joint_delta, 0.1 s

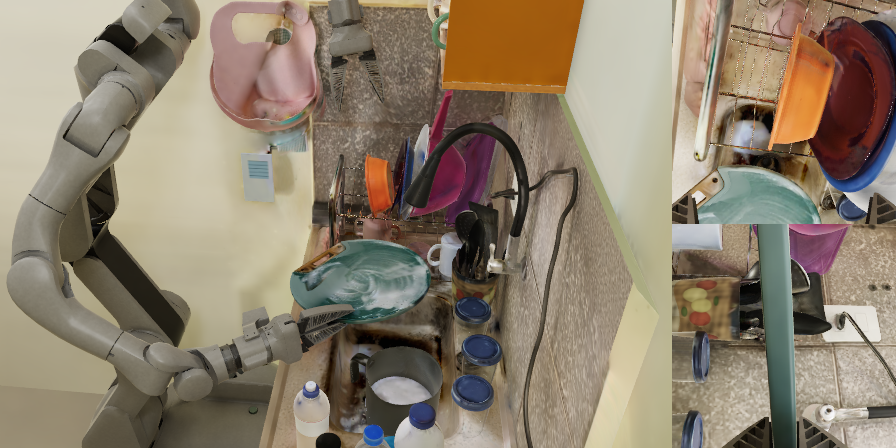R joints -85 -37 11 -92 -69 33 -38, 464 -271 314, 86 50 9, -9 -2 100, 12. L joints -126 -15 -167 -118 61 16 57, 451 169 588, 21 -26 -94, 96 23 15, 95. Camera 553 -1302 1246, -9 82 -56, 99 11 0

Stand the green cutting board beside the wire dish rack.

R541500469515568568503488 L444505466464361339491493
